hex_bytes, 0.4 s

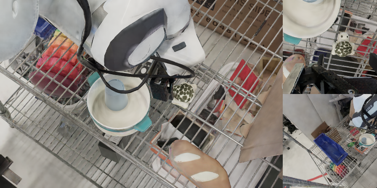R 68 828 409, 16 99 -3, 37 -3 93, 82. Camera 912, 0 91 41, 100 0 0

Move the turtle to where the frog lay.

8117E98948127ED7C512B
